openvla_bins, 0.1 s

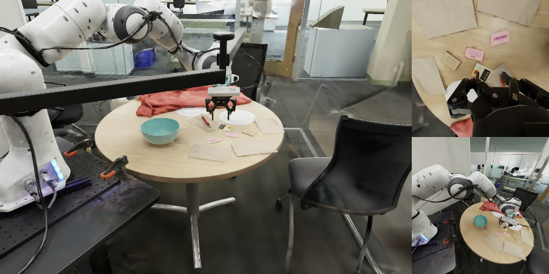R 69 -87 1318, 1 88 47, -100 1 2, 67. Camera 632, 0 -87 -49

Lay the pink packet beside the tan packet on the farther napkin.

133 131 124 128 134 132 226
